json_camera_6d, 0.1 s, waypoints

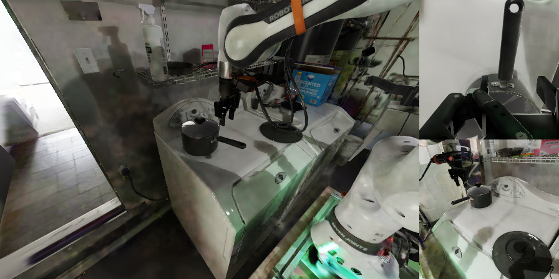R 68 -76 607, -1 81 58, -63 45 -63, 61. Camera 493, 1 -82 -58
{"arm": {"position": [0.068, -0.076, 0.607], "rotation": [0.778, 0.372, -0.507, -0.629, 0.450, -0.635], "gripper": 0.061}}

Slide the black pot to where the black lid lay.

{"arm": {"position": [0.065, -0.076, 0.610], "rotation": [0.777, 0.368, -0.511, -0.630, 0.444, -0.637], "gripper": 0.062}}
